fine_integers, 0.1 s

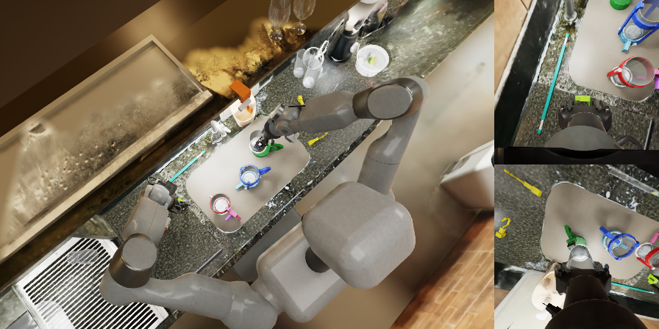R 462 -189 127, 31 14 -94, -42 91 -1, 76. L 463 237 47, 6 -17 -98, -93 -36 0, 48. Camera 132 133 1272, 23 -18 -96, -62 -79 0
46228,-18902,12726,-6082,27394,966,7640,46300,23687,4725,24968,-17161,2264,4766

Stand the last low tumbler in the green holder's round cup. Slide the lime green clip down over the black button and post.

46530,-19039,12215,-6117,27361,958,3564,46290,23685,4720,24961,-17170,2259,353
